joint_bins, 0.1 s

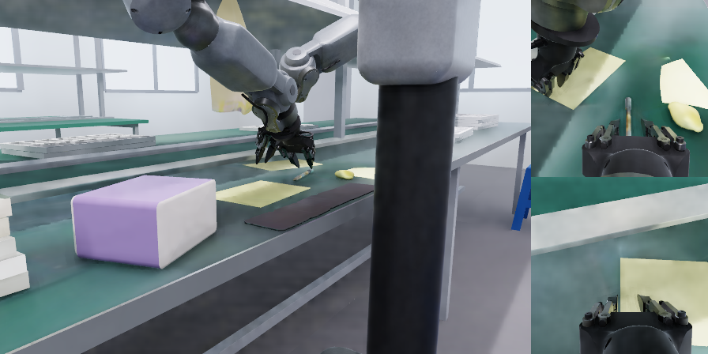R joints 4 39 -75 101 121 3 58, 517 -237 24, 50 -12 -86, -23 -97 0, 34. L joints 5 -67 77 -94 -55 18 -8, 339 -192 31, 18 -75 -64, -97 -23 -1, 36. Camera -262 771 210, 59 -78 -18, -80 -60 0

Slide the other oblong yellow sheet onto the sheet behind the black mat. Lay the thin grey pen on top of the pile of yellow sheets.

127 129 128 126 128 128 127 100 129 128 129 131 129 125 129 105
